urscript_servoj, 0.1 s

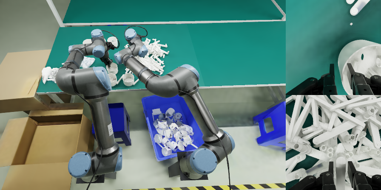R joints -57 -149 -43 -67 74 39, 855 13 75, 30 -15 -94, -15 -98 11, 24. L joints -82 -137 -65 -71 87 42, 772 267 50, -4 -5 -100, -57 -82 7, 22. Camera -91 -3 1043, 50 -1 -87, -3 -100 0
servoj([-0.9875, -2.6027, -0.7592, -1.1743, 1.2832, 0.6812]) # right
rq_move(184) # right
servoj([-1.4270, -2.3888, -1.1349, -1.2362, 1.5243, 0.7346]) # left
rq_move(192) # left

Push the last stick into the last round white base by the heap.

servoj([-0.9898, -2.6080, -0.7594, -1.1678, 1.2848, 0.6784]) # right
servoj([-1.4283, -2.3921, -1.1376, -1.2297, 1.5242, 0.7344]) # left
rq_move(191) # left
